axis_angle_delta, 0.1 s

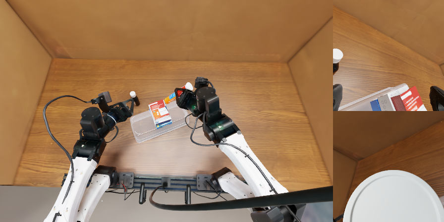R 331 -54 304, 76 52 -40, 14 -72 -68, 28. L 298 172 260, 86 -38 -35, -8 -76 64, 84. Camera -8 -21 874, 41 3 -91, 3 -100 -2

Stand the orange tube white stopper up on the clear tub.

right position: 0.3 -0.1 -2.0; rotation: -0.79 -0.37 0.49 15.4; gripper: 2.4
left position: 2.4 0.6 -1.7; rotation: 0.99 0.11 -0.09 14.2; gripper: 8.4
